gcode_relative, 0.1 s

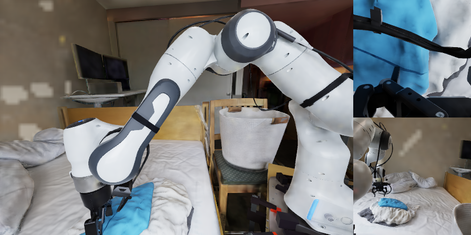R 527 412 128, -3 -1 -100, -69 73 1, 89. Camera 142 568 558, 54 -81 -24, -83 -55 -4

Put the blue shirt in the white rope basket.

G91 G1 X0.1 Y-0.1 Z-5.9 A-0.1 B0.1 C0.4 S89.4
